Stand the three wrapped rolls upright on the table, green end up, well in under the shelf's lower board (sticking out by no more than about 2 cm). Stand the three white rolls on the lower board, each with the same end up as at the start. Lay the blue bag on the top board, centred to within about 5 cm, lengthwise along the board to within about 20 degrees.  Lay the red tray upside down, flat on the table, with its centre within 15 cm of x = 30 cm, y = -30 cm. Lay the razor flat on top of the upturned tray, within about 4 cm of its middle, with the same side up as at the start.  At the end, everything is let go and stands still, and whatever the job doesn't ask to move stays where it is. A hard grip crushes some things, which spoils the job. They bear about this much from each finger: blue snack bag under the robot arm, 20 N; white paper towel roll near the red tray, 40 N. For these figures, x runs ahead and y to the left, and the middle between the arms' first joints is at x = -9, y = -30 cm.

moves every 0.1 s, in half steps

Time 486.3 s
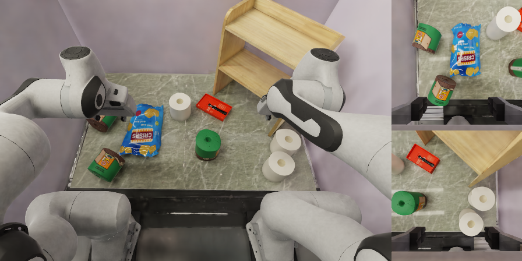C559 R583659358499600500600501498079e581574243 L428661356499600499600501498079e429574241

R504518484489492497482
R511538468475484493482
R518562448461474488500
R525582435450466485508
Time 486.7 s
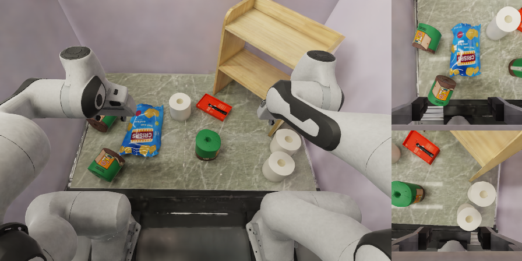C559 R584663353501599490600499505060e581573245 L428661356499600499600501498078e429574241

R527592431444462484500
R526596429442462483500
R526596429441460481500
R523594429441460481500
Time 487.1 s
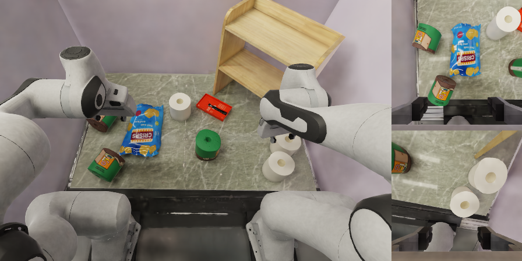C559 R588676343512593465597496524060e581569256 L428661356499600499600501498078e429574241

R523592429441460481500
R523590429441458481500
R522580434444462484500
R521572440450464485500
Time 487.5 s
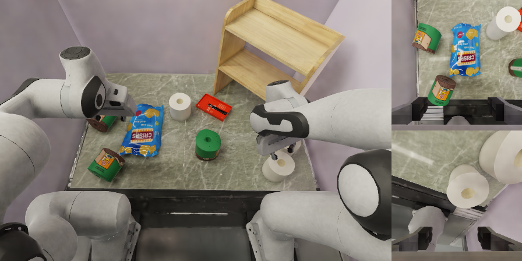C559 R591688333527579445591498542060e580567270 L428661356499600499600501498078e429574241

R515548459463476489500
R509528476477484492500
R507510489488490495500
R506498499494492497500
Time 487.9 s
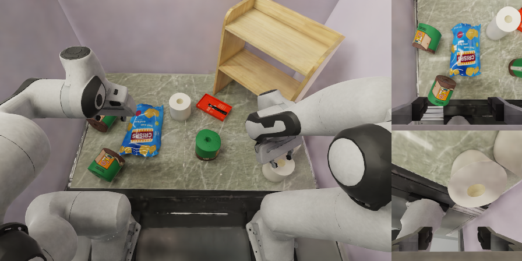C559 R592693328532572439588501547060e580567279 L428661356499600499600501498078e429574241

R505494501495492496500
R505494501497494495500
R503496501498496497500
hold
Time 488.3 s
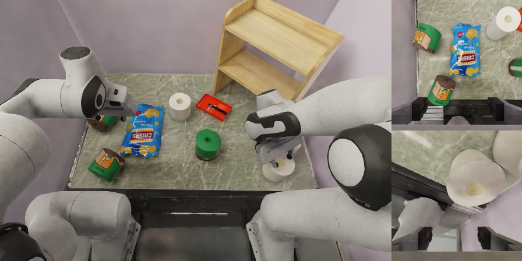C559 R593693329535571439587500550060e580567279 L428661356499600499600501498078e429574241

hold
hold
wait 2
R498530504
R496558509
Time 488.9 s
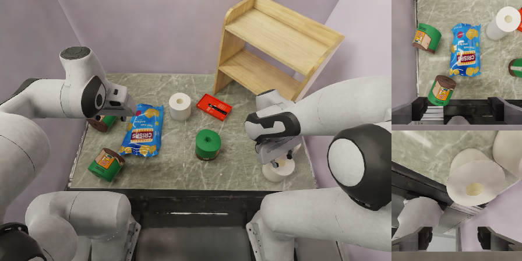C559 R593693329535571439586500550060e580567281 L428661356499600499600501498078e429574241

R494586513
R492604514
R493588508
R497566506
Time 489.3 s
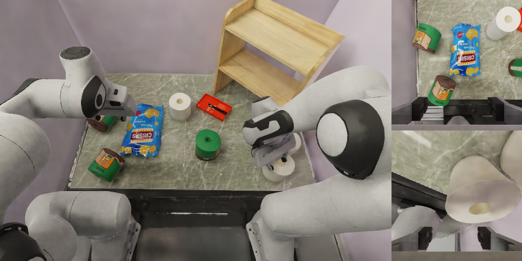C559 R591705330536571439586501551060e580569292 L428661356499600499600501498078e429574241

R500540507
R502524508
R502514508
R503512505
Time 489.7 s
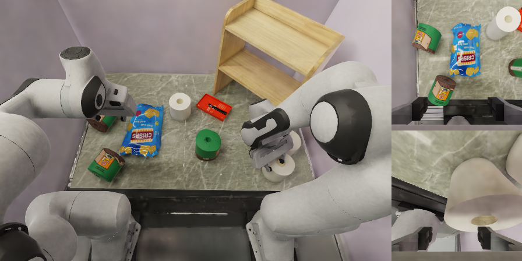C559 R591708330536570438586502551060e580570298 L428661356499600499600501498078e429574241

R504512502
R504514502
R504518500
R504524500
R505530497
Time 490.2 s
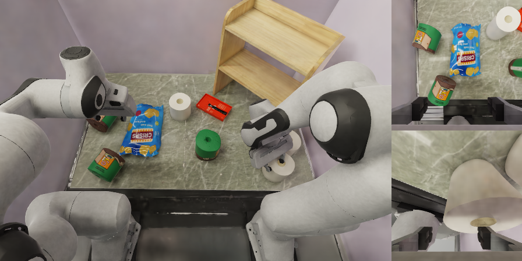C559 R591709330536570438586501552060e580570299 L428661356499600499600501498078e429574241

R507534496
R506536494
R508536493
R509528495
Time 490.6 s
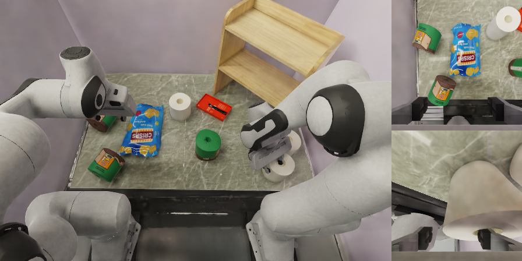C559 R591712330537570438585501552060e580571302 L428661356499600499600501498078e429574241

R508522498
R508516498504506500500
R507512500504506500500
R507512500504506500500
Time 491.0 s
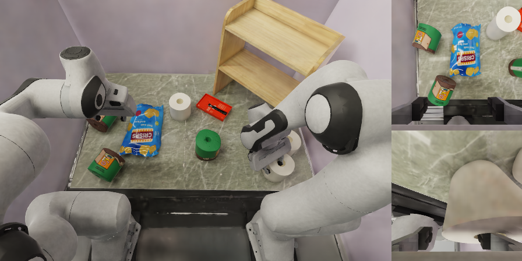C559 R591713330537569438585501552060e580572303 L428661356499600499600501498078e429574241

R507512500504506500500
R507510500
R505508497
R502506496
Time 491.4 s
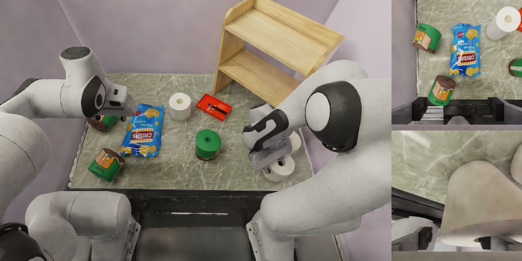C559 R592714330535571439587500550060e580572304 L428661356499600499600501498078e429574241

R501502497
hold
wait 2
R499498498500498500495
R499498498500498500495
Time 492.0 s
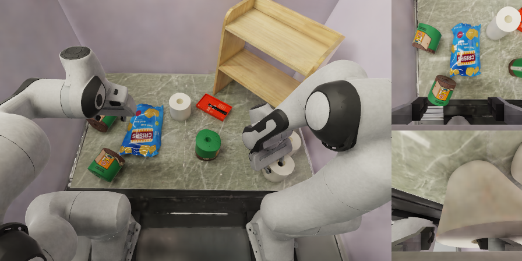C559 R592714330535571439587500550054e580572305 L428661356499600499600501498078e429574241

R498498497500498500492
R499498498500500500492
R497498499500500500492
R497498499500500500492
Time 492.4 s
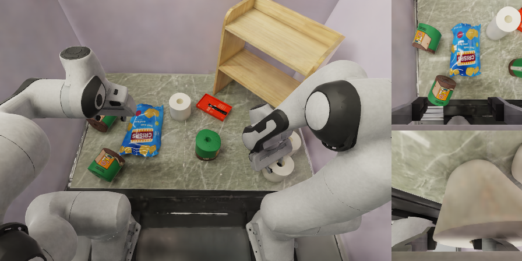C559 R592714330536570439587500550040e580572305 L428661356499600499600501498078e429574241

R497498499500500500492
R497498499500500500492
R497498499500500500492
R497498499500500500495
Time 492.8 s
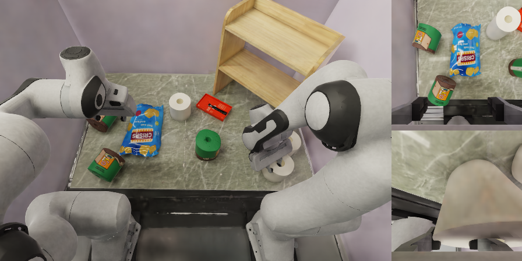C559 R592714330536570439587500550032e580572305 L428661356499600499600501498078e429574241

R497498499500500500492
R497498499500500500495
R497498499500500500495
R497482499500500500506
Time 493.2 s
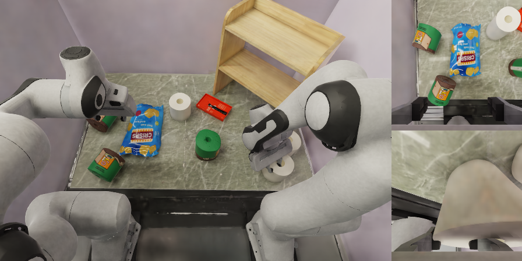C559 R592714330536570439587500550032e580572304 L428661356499600499600501498078e429574241

R497468499
R497452499
R497440499
R497446499
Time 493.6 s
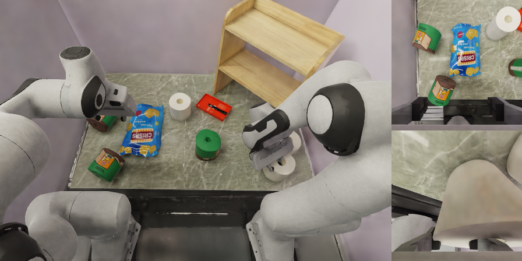C559 R593712330537570439586499550032e580571302 L428661356499600499600501498078e429574241

R495458499
R493472495
R493480492499502505500
R492484493497502506500
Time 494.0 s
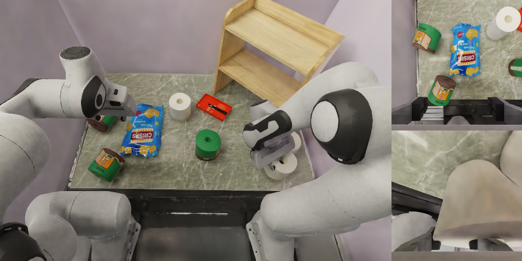C559 R593709330537570440586497551032e580570298 L428661356499600499600501498078e429574241

R492486493497502506500
R494486497
R497488499
R498492501
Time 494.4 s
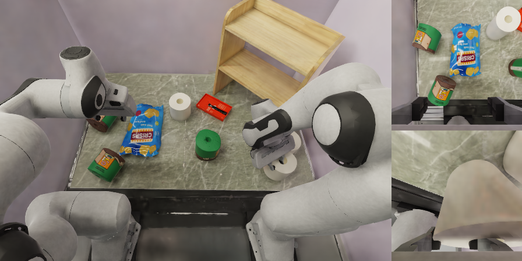C559 R592707330535571439587500550032e580570296 L428661356499600499600501498078e429574241

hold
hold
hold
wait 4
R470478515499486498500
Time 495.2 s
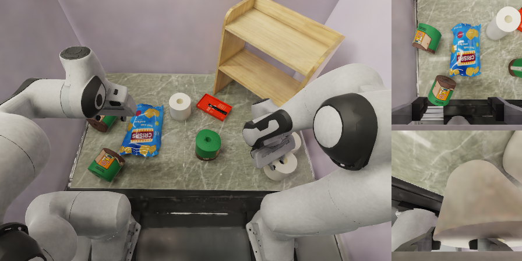C559 R592706330535571439586500550032e579569295 L428661356499600499600501498078e429574241

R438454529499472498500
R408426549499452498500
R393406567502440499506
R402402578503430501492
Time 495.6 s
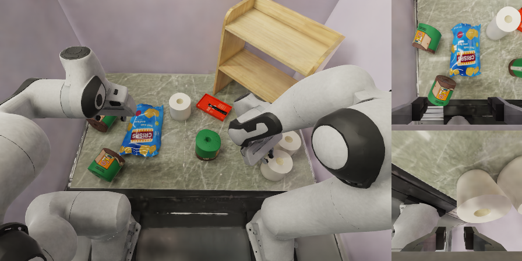C559 R579697335549570448572501569029e576568290 L428661356499600499600501498078e429574241

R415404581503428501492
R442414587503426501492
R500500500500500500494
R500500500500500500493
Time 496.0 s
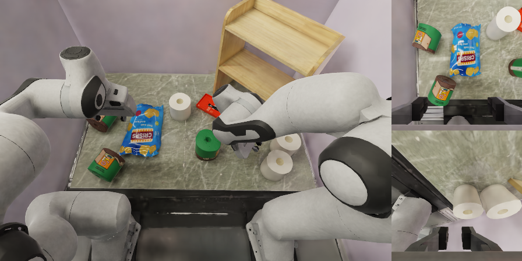C559 R569687343559572463552501585018e574567282 L428661356499600499600501498078e429574241

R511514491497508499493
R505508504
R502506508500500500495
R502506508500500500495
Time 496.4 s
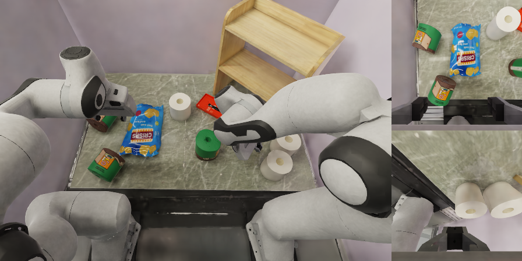C559 R570688341558571461555501584000e575567282 L428661356499600499600501498078e429574241

R502506508
R502506508
R533512493500508500540
R562518476502516499540
R596526458501524497540
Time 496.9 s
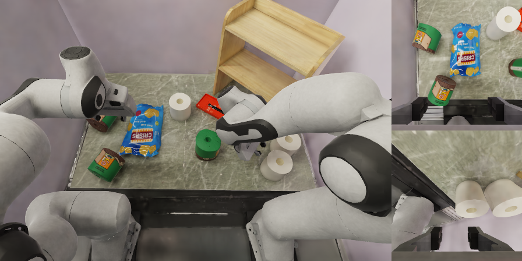C559 R573689339557570457558502581041e575567282 L428661356499600499600501498078e429574241

R619528443503528498527
R623524441505526497513
R618518441509524495505
R580508458510514497500
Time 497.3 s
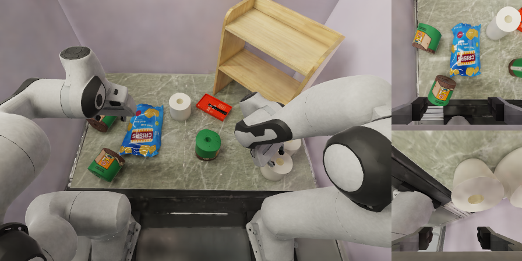C559 R590694331550569447570504571060e578567281 L428661356499600499600501498078e429574241

R546500476510506497500
R522496490510500497500
R512494497509496495500
R511494498507496496500
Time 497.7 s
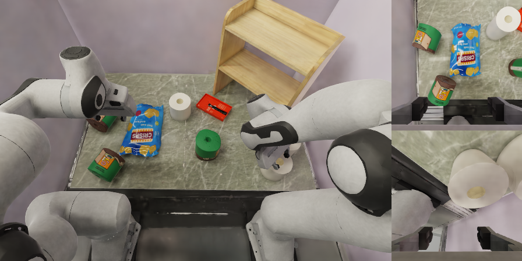C559 R593694329548570447572503569060e579567279 L428661356499600499600501498078e429574241

R511496498507496496500
R510496497507496496500
R507498496505498497500
R505498497
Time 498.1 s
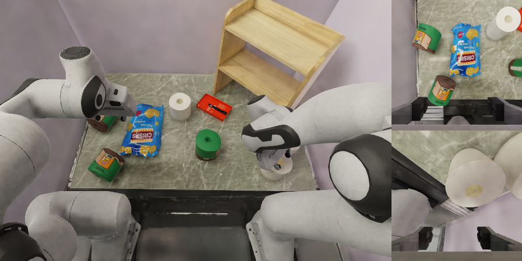C559 R594694329550570449571501571060e579567277 L428661356499600499600501498078e429574241

hold
hold
hold
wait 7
R494530506
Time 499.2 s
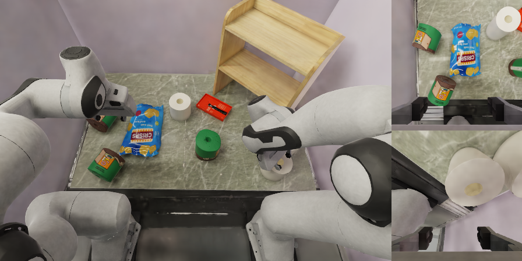C559 R594693329550571450571500571060e579567276 L428661356499600499600501498078e429574241

R490558510
R487584510
R486600508
R489584504493502500500
